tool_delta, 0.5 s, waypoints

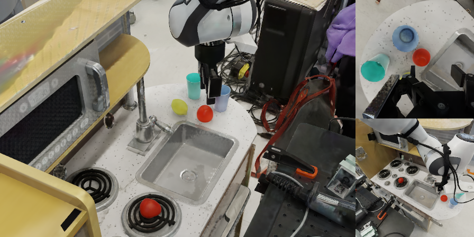R 80 721 911, 2 100 -4, 18 -4 -98, 66. Camera 816, 0 66 75, 100 0 0

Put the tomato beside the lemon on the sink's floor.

R495488573503498500499
